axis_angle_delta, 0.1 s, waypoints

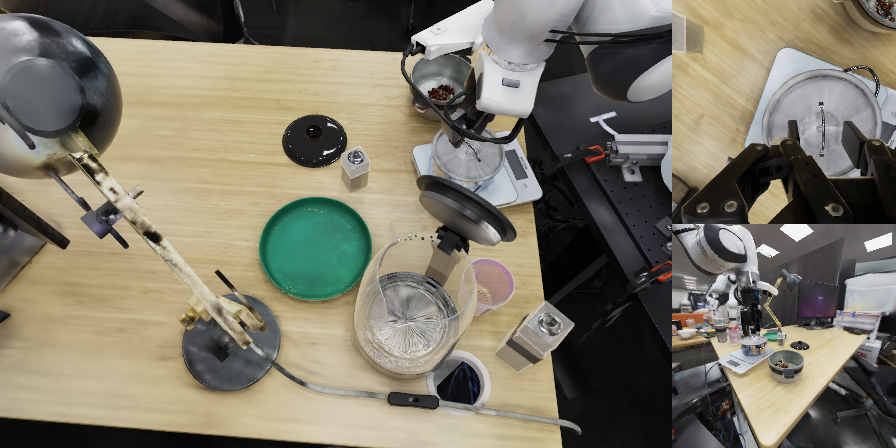R 440 -133 126, 3 -10 -99, -96 -29 0, 42. Camera 777 280 772, -13 -44 -89, -96 29 0

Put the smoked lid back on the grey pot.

position: 5.9 -4.1 0.0; rotation: 0.17 0.05 -0.98 12.5; gripper: 5.9
